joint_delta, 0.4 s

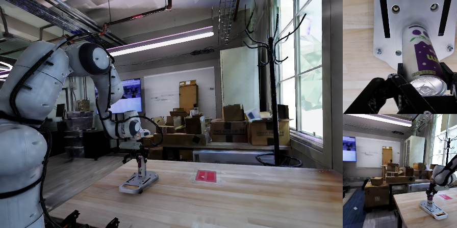R joints -15 23 12 -127 -17 164 10, 611 -12 132, 24 -1 -97, 3 100 -1, 54. Camera -210 -496 470, 95 30 -4, 30 -95 -6

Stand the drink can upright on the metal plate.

R502498499497500498501534
